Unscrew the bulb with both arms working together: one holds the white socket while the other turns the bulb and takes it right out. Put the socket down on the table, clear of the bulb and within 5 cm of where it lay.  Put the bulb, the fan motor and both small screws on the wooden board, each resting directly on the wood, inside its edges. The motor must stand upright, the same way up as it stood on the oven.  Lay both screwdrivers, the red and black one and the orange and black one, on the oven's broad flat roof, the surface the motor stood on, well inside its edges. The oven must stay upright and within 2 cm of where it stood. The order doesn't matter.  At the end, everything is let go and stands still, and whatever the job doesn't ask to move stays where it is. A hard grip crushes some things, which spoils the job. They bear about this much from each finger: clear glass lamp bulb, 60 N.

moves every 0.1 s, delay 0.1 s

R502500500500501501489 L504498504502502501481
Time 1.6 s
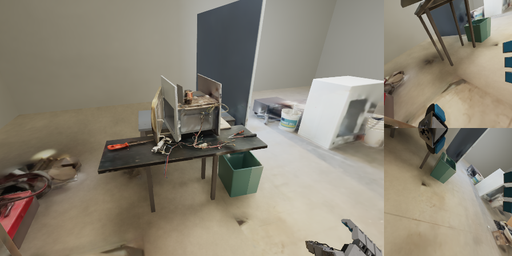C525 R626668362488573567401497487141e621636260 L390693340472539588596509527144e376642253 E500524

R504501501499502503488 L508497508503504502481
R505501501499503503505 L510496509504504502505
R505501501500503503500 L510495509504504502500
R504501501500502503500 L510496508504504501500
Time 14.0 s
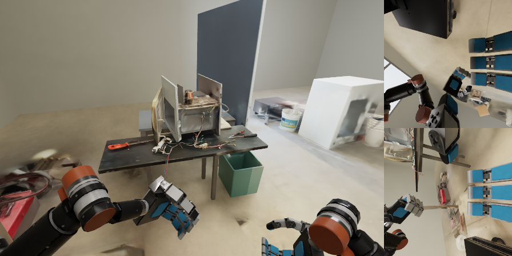C525 R569656363409496542525414545034e618626284 L502620351576533444496588547042e395606305 E500524

R491490498500498504500 L503498497506504504500
R491490497500498504500 L503499498505504504500
R491490497500498504500 L502498498505503504500
R491490497500498504500 L502498498505503504500
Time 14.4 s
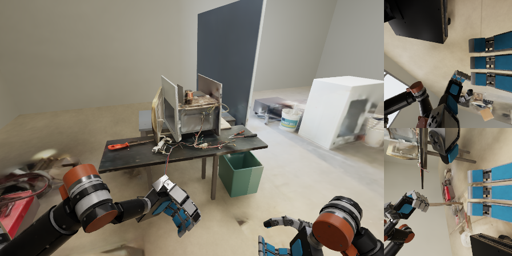C525 R565652362408490539528416546034e617625285 L503619350571542443494583555042e396603307 E500524

R491489497501498504500 L503498498506503504500
R491490497501498504500e506497503 L502498499506503503500
R492490497500497504500e507496504 L502498498505504503500
R493490497500497503500 L501499499505503504500
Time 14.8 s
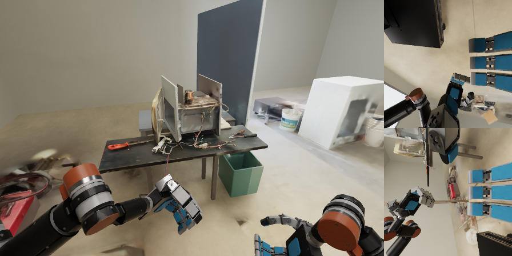C525 R561647361408484535532418547034e618625286 L504618349565551444493578562042e397601308 E500524

R492489497500498504500 L502499499506503504500
R492489497500498504500 L502498498506503504500
R492490497500498503500 L502498499505503504500
R492490496501497503500 L502498499505503504500
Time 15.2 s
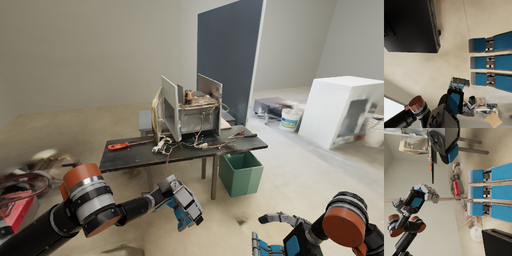C525 R558643360408480532535419548034e618624287 L505618349559559446491572569042e397599309 E500524

R492489496501497504500e505498502 L501498499506503504500
R493489496500498504500e506497503 L501498499506503504500
R494489496500498503500 L501498499505503504500
R493489496500497503500 L502498499505503504500
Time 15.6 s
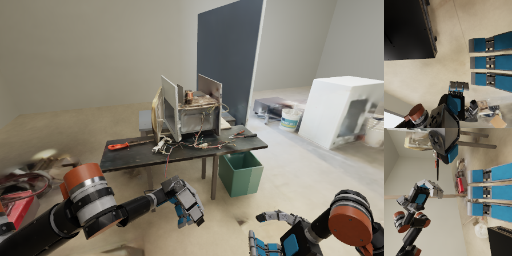C525 R555638358408474529537421549034e619623287 L505617348553567448490565575042e398597309 E500524

R493489496501497504500 L502498500506503504500
R493489495501497504500 L501498500506503504500
R493489495500497503500 L501498499506503504500
R493488495500498503500 L501498499506503504500
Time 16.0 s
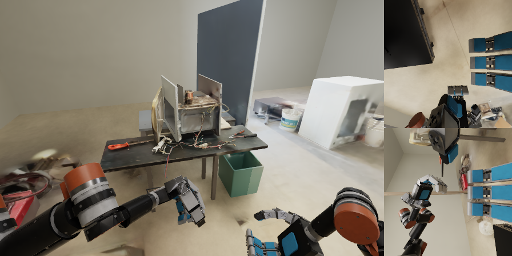C525 R552634356408469524539423550034e618623288 L506617348547575452490558581042e399595310 E500524

R493489495501498504500 L501498499505503504500e504503498
R494489495501497504500e506498502 L501498500505502504500e504504498
R494489495500497503500e507496503 L501498500505502503500
R495489495500498503500 L501497500506503504500
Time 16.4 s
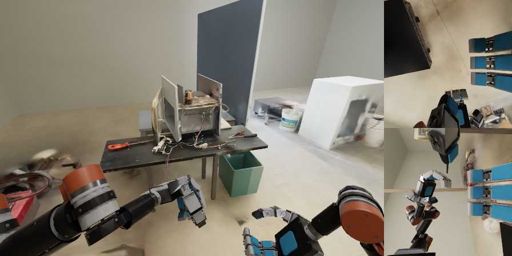C525 R549629353409464520541424551034e619622289 L506616348540581457490550586042e400595310 E500524

R494489495501497503500 L501497500506503504500
R494489495501497503500 L501498499506503503500
R495489495500498503500 L500498500505502504500e503503498
R495489494501497503500 L500498500505502504500e505504498
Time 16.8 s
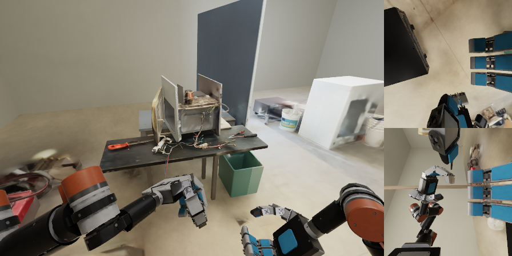C525 R546624351410460517542426552034e619621290 L506615348533587463491542590042e400594311 E500524

R495488494501497503500 L502497500506503503500
R495488494500497503500 L501497500506503504500
R495489494501497504500e505498502 L500497500505502504500
R495489494501498504500e506498501 L500497500506502504500
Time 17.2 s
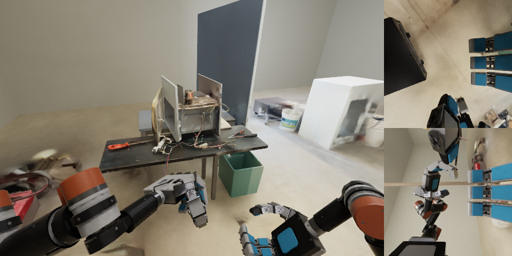C525 R544619349411456512543427553034e618621291 L506614348527591470493534594042e402594310 E500524

R496490493500497502500 L501497500506502504500e504504498
R495489493501497503500 L501497501506503504500e504505497
R495488494501497503500 L501497500505503504500
R496489493501497503500 L500497500505502504500
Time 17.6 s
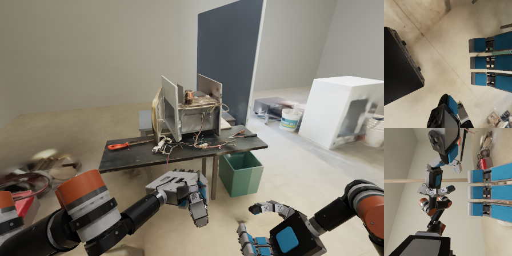C525 R542614346413452508545429554034e619620291 L507612348520595477495524597042e403594310 E500524

R496489493501497503500 L500497501506502503500
R496490493500497503500 L500497501506502504500
R497489493501497503500 L500497501506502504500e504503498
R497488493501497503500 L501496501506502504500e504505497
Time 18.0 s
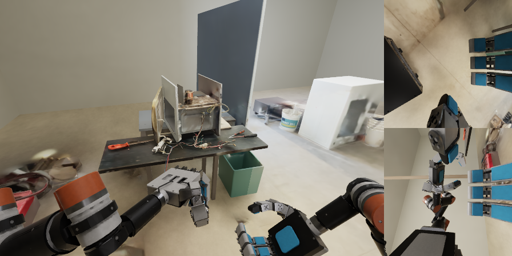C525 R540610343415448503545430556034e619620292 L507611348514598485497515599042e403592311 E500524

R496489493501497503500 L501497500505502504500
R496489492501497503500e505497502 L501496500506502503500
R497490492501497503500e506497502 L500496501506502503500
R499491494 L500497500505502504500
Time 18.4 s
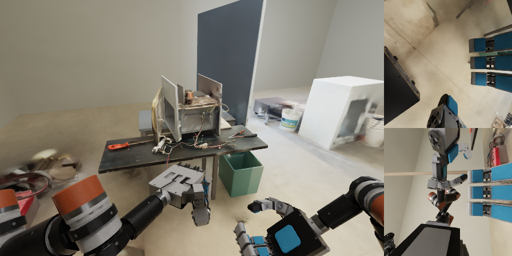C525 R539605339417444499546431557034e619619292 L507609349508599494499506600042e404593310 E500524

R498491494500498502500 L500497501505502503500e503505497
R498492494501497502500 L500497501504501503500e503507496
R498493495501498502500 L500498500503501502500
R499495496 L501497500503501501500
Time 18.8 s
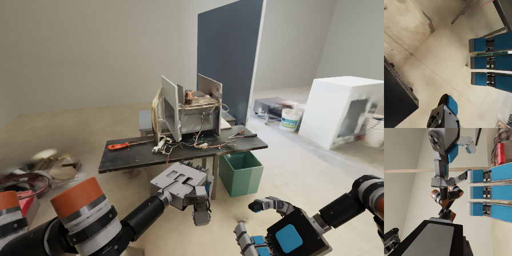C525 R538602337419442495546432557034e620619293 L507608349503600501501499600042e405593310 E500524

R499496497500499501500 L500498501503501502500
R499495496500498501500 L500498500503501502500
R499495496 L500498500502501502500e502505498
R499496497501499501500 L500498500502501502500e503506497
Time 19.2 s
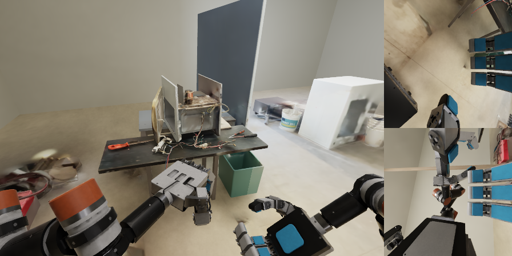C525 R538600335420441494545433558034e619618293 L507607349500600505503495600043e405593310 E500524

R499496497
R499496497500499501500 L500499501502500501500
R499497498e505498501 L500499501
R499497498500499501500e506498501 L501499500502501501500
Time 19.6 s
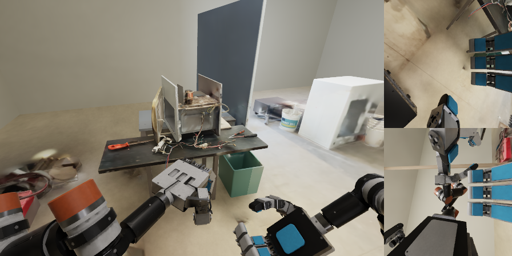C525 R537598334421440492546433558034e619618293 L507607349499600508504492600043e406594309 E500524

R500498498
R500498498501499501500 L500499500
R500498499 L499499500501500501500
R500498499 L500499501
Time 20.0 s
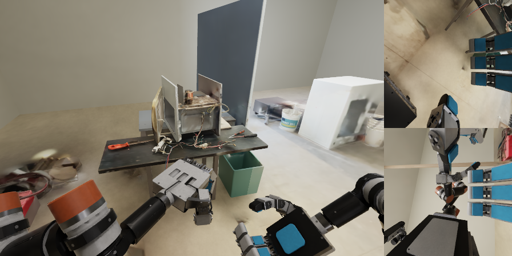C525 R537597333422439491545433558034e621618294 L507606349498600510505491599043e406594309 E500524

R499498498 L500499501501500501500e502505497
R499498498500499501500 Le501506497
R500498499 L500500499501500500500
R500498499 L500499500
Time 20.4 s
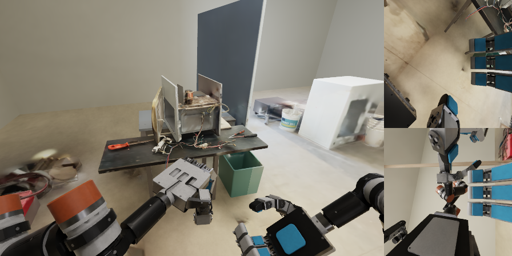C525 R537596333422438490545433559034e621618294 L507606349496599511505489599043e406595309 E500524

R499498498 L500499500501501501500
R499498498 L500499500
R500498499500499501500 L500499501502500501500
R500498499
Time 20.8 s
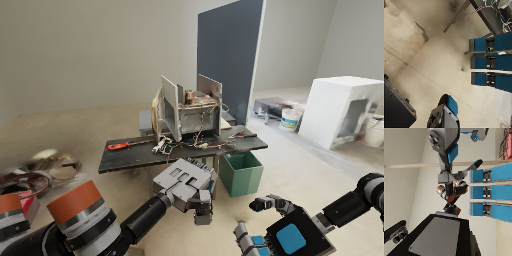C525 R537595332422438490546433559034e621618294 L507605349496599512506488599043e406595309 E500524

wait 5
B504496503
B507493506
B510489508
B513486509
B514485510
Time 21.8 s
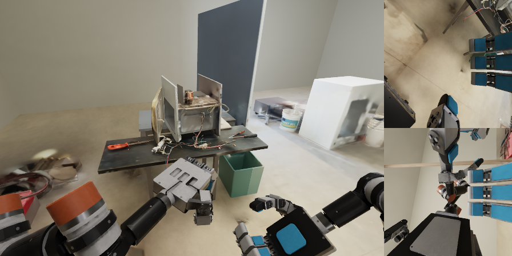C526 R537599327423437489545434559034e621622290 L507610345495599513505487599043e407599304 E500524

B515484510
B515484510
B515484510
B515484511
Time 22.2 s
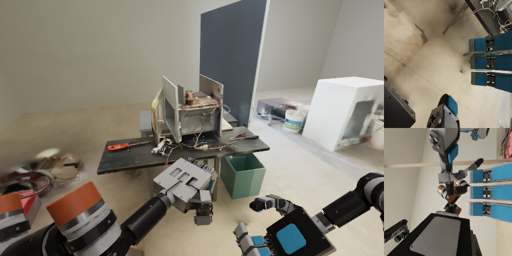C526 R540603329423437489546434559034e623626291 L510613347495599513506487599043e409603306 E500524

B515484511
B515484511
B515484511
B515484511
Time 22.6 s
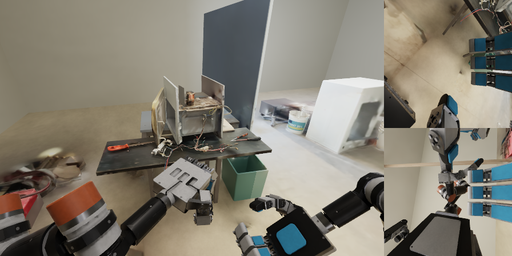C525 R537599328423437489546434559034e621621290 L507609346495599513506487599043e406598305 E500524

B515484511
B515484511
B515484511
B515484511
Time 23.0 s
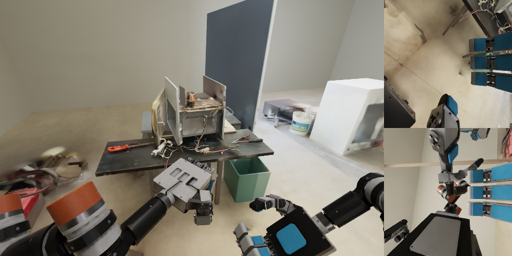C525 R538599329423437489545434560034e622621292 L508609346495599513505487599043e408598305 E500524

B515484511
B515484511
B515484510
B515484510
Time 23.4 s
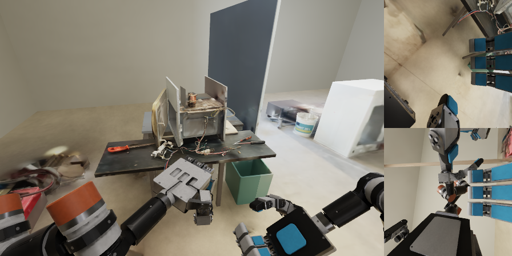C525 R536598328423437489546434559034e620621290 L506608345495599514506487599043e406598304 E500524

B515484511
B515483511
B515483511
B515483511
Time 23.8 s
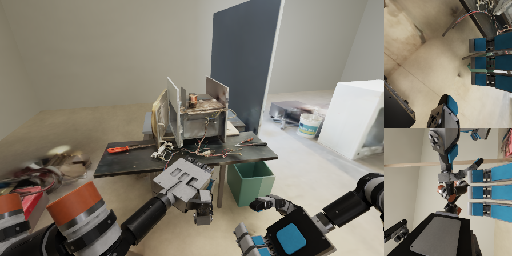C526 R536601329423437489545434559034e620623291 L506611346495599513505487599043e406600305 E500524

B515484511
B515484511
B515484511
B515484511
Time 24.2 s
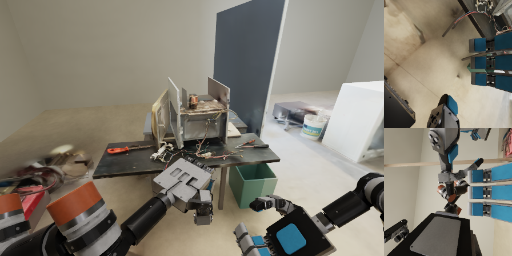C526 R539604329423437489545434559034e623626292 L509614347495599513505487599043e408603306 E500524

B515484511
B514484510
B514484510
B514484511
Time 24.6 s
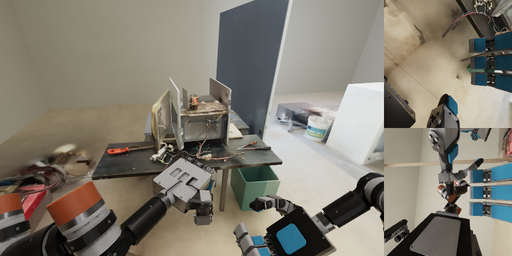C526 R536600329423437489545434559034e620623292 L506611346495599513505487599043e405600305 E500524

B515484511
B515484511
B515483511
B515483511
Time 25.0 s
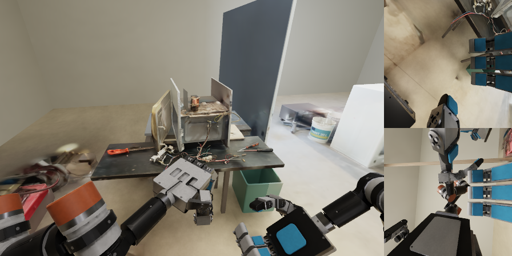C526 R538603331423437489545434559034e622626293 L508613348495599513505487599043e408603307 E500524

B515483511
B515484511
B515484510
B515484510
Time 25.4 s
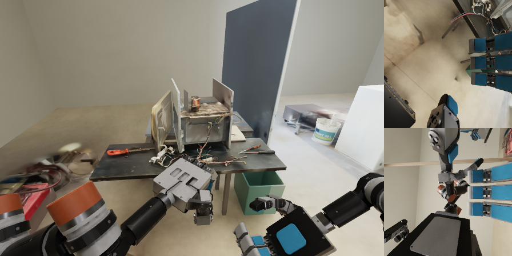C526 R533599333423437489545434559034e617622296 L504609351495599513505487599043e403599310 E500524

B515484511
B515484511
B514484511
B514484511
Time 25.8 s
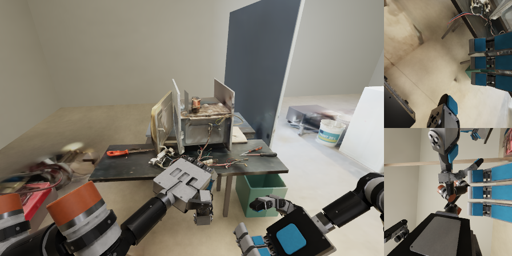C525 R539598328423437489545434559034e623621291 L509609345495599513505487599043e409598304 E500524

B514483511
B515483511
B515483511
B515483511
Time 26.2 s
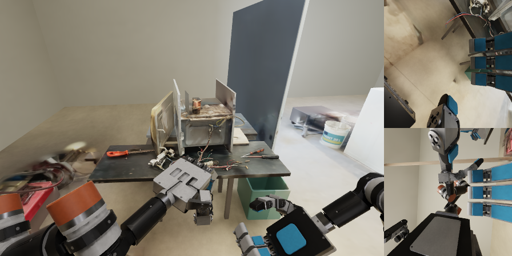C525 R535598324423437489546434559034e619621286 L506609342495599514506487599043e405598301 E500524

B515484511
B515484511
B515484511
B515484511
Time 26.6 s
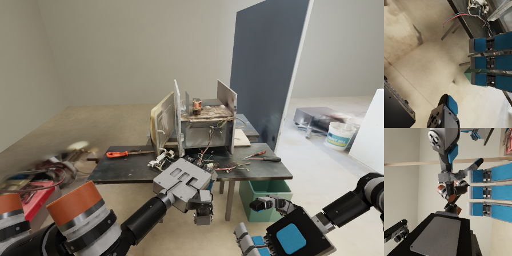C525 R537599328423437490546434559035e621622290 L507609346495599514506487599043e406599306 E500524

B514484511
B514483510
B514483510
B515483511
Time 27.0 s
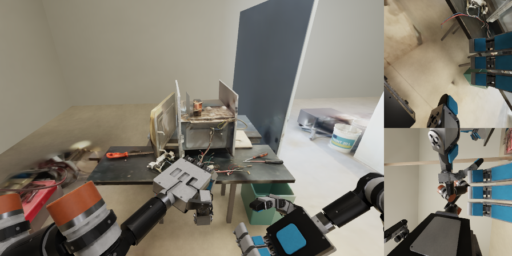C526 R537598334423437489546434559035e621621296 L507609351495599514506487599043e406598310 E500524

B515483511
B515484511
B515484511
B514484511
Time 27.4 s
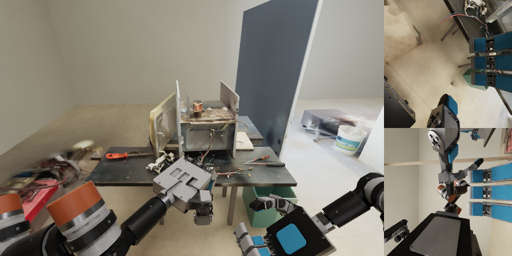C525 R536602329423437489545434559035e620624292 L506612347495599513505487599043e406601306 E500524

B514484511
B514484511
B515484511
B515483511
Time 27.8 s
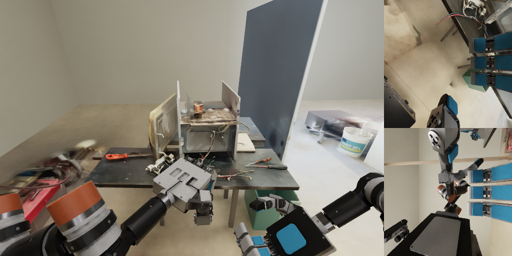C525 R535600329423437489545434560035e619622292 L505610346495599513505487599043e404600305 E500524

B515483511
B515483511
B514483510
B514484510
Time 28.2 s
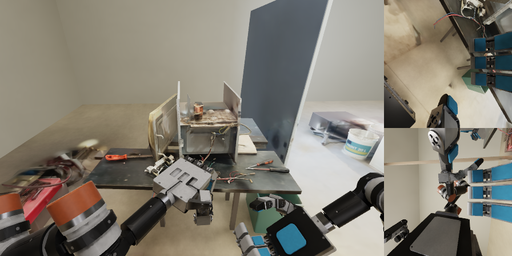C526 R536599327423437489546434559035e620622290 L506609345495599514506487599043e405599304 E500524

B514484511
B514484511
B515483511
B515483511
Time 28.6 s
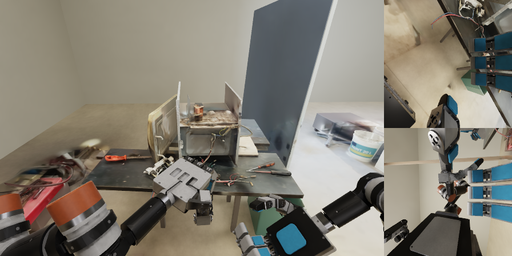C526 R535600328423437489545434559035e619622290 L505610345495599513505487599043e405599304 E500524

B515483511
B515483511
B514484511
B514484511
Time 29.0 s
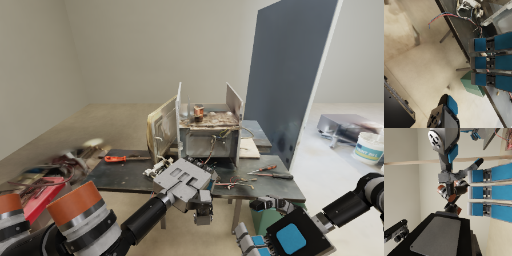C525 R538599328423437489546434559035e622621290 L508609346495599514506487599043e408598305 E500524

B514484510
B514484511
B515483511
B515483511
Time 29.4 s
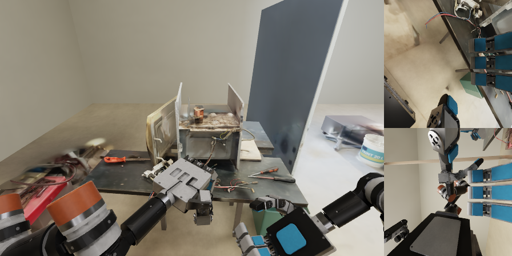C525 R536597332423437489546434559035e620620294 L506608349495599514506487599043e406597309 E500524

B515483511
B514483511
B514483511
B514484511
